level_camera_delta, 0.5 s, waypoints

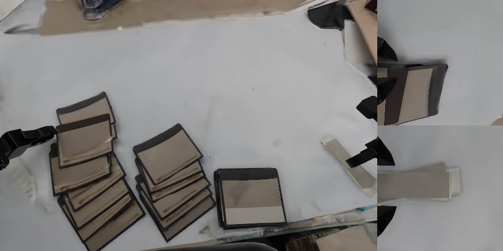R 531 672 222, 0 100 0, 90 0 44, 57. L -462 678 316, 35 69 63, 74 -62 27, 23. Camera 720, 0 89 45, 100 0 0

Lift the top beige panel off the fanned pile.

R500500500500500500501 L507515515500500500499
